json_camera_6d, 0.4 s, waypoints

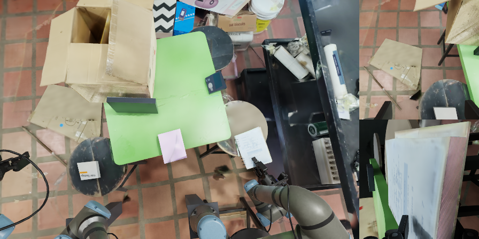R 415 235 1263, -42 -71 56, 12 57 81, 52. L -571 125 774, -10 -28 96, 99 -11 7, 87. Camera 1270, 5 -21 -98
{"right": {"position": [0.415, 0.235, 1.263], "rotation": [0.899, -0.412, 0.151, 0.124, 0.568, 0.814], "gripper": 0.052}, "left": {"position": [-0.571, 0.125, 0.774], "rotation": [-0.088, -0.954, -0.286, 0.991, -0.112, 0.070], "gripper": 0.087}}

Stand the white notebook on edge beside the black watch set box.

{"right": {"position": [0.416, 0.230, 1.239], "rotation": [0.899, -0.413, 0.149, 0.124, 0.564, 0.817], "gripper": 0.045}, "left": {"position": [-0.571, 0.125, 0.774], "rotation": [-0.088, -0.954, -0.286, 0.991, -0.112, 0.070], "gripper": 0.087}}
